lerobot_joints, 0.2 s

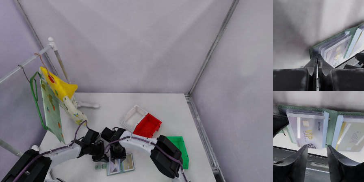R joints 59 118 88 -55 -5 49, 161 51 49, -4 13 -99, 17 -98 -14, 33. L joints -24 85 30 -16 26 -38, 176 120 15, 9 -53 -84, 15 -83 54, 0. Camera -59 -36 893, 68 -3 -73, -1 -100 3
{"right_j1.pos": 58.9, "right_j2.pos": 118.5, "right_j3.pos": 88.3, "right_j4.pos": -54.7, "right_j5.pos": -5.5, "right_j6.pos": 49.5, "right_grip.pos": 39, "left_j1.pos": -23.9, "left_j2.pos": 85.0, "left_j3.pos": 30.5, "left_j4.pos": -15.9, "left_j5.pos": 26.4, "left_j6.pos": -38.4, "left_grip.pos": 0}

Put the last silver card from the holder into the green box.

{"right_j1.pos": 59.5, "right_j2.pos": 119.7, "right_j3.pos": 87.6, "right_j4.pos": -52.5, "right_j5.pos": -5.1, "right_j6.pos": 50.1, "right_grip.pos": 38, "left_j1.pos": -24.3, "left_j2.pos": 84.9, "left_j3.pos": 30.1, "left_j4.pos": -15.9, "left_j5.pos": 25.3, "left_j6.pos": -39.1, "left_grip.pos": 0}
